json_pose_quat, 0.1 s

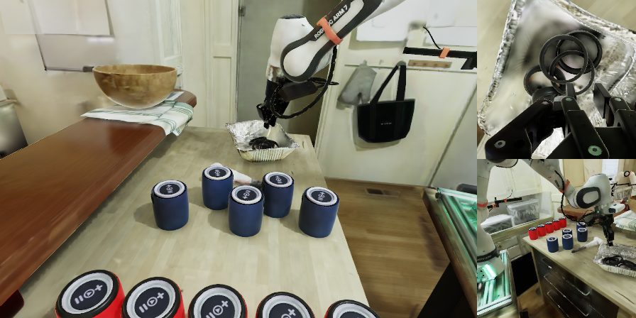R 655 -216 138, 15 -17 -97, 44 89 -9, 22. Camera 372 624 440, 38 -80 -45, -89 -45 4
{"arm": {"position": [0.655, -0.216, 0.138], "rotation": [0.093, 0.222, 0.968, -0.067], "gripper": 0.022}}

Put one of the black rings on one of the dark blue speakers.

{"arm": {"position": [0.642, -0.241, 0.118], "rotation": [0.132, 0.118, 0.980, -0.097]}}
